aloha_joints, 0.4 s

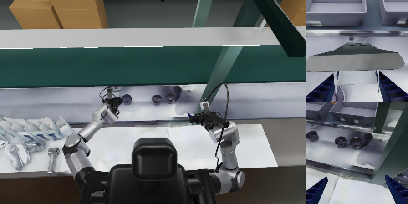R joints -18 -46 -27 -132 -59 90 -81, 439 -313 345, 78 23 -59, 26 -96 -2, 103. L joints -60 48 -51 -74 25 47 31, 661 235 198, 82 2 -57, 3 -100 1, 69. Camera -100 -6 1321, 54 -3 -84, -4 -100 2
[-1.049, 0.833, -0.885, -1.297, 0.437, 0.819, 0.549, 0.67, -0.314, -0.805, -0.472, -2.295, -1.038, 1.578, -1.415, 1.00]

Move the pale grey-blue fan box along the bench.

[-1.120, 0.625, -0.886, -0.987, 0.369, 0.635, 0.632, 0.62, -0.314, -0.805, -0.472, -2.295, -1.038, 1.578, -1.415, 1.00]
